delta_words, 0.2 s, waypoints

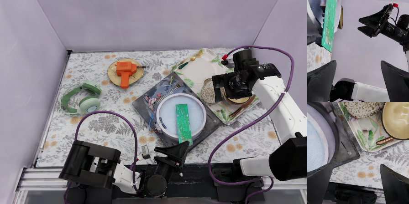R 290 666 418, -6 91 41, 99 0 16, 84. L 100 687 212, 42 1 91, -10 -99 5, 79. Camera 847, -2 86 51, 100 2 0

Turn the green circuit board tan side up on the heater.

R open 1 L right 10 down 50 away 3 ccw 2 tipleft 2 open 1
